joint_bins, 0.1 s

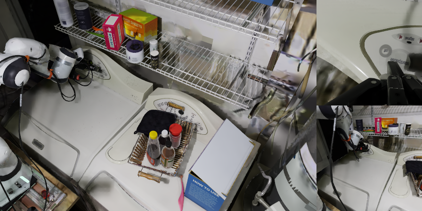R joints -3 25 14 -111 -85 148 81, 713 75 117, 61 -36 -71, 14 93 -35, 0. Camera -51 -902 1210, 52 36 -77, 57 -82 0

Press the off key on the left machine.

128 128 128 128 127 129 129 0
